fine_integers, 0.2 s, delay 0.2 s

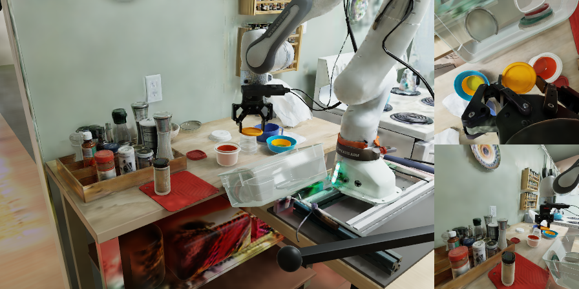R 306 171 113, -7 5 -100, 45 89 2, 78. Camera -598 973 572, 75 -54 -39, -58 -81 0
30644,17145,11312,-7089,-29758,-555,7757

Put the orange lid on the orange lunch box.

29989,10312,10989,-3362,-30571,-182,3727
